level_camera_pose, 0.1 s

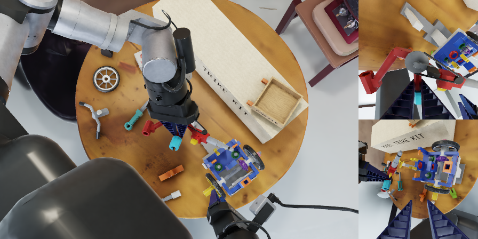R 92 1087 -4, -14 73 67, 63 59 -50, 30. L -1 1126 145, 17 87 -46, 93 -29 -21, 13. Camera 1312, 0 99 16, 100 0 0
R523772249486573567563559450030 L500782286517587454593471479013

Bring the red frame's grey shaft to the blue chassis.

R521772251486572568555563445032 L499782277519582447593468485000
